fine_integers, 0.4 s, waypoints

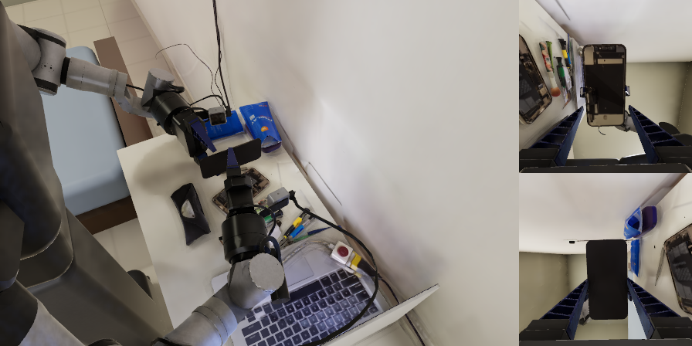R 353 35 149, 35 94 1, 0 1 -100, 73. L 319 52 150, 26 -97 0, 0 1 100, 86. Camera 200 -414 761, 26 52 -81, 90 -44 0
35333,3480,14933,-15429,2832,-2768,7264,31878,5227,15037,15560,2043,2005,8584

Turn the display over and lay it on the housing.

35566,2631,14091,-16819,2252,-3044,5954,30803,8841,15810,15578,2037,2027,8824
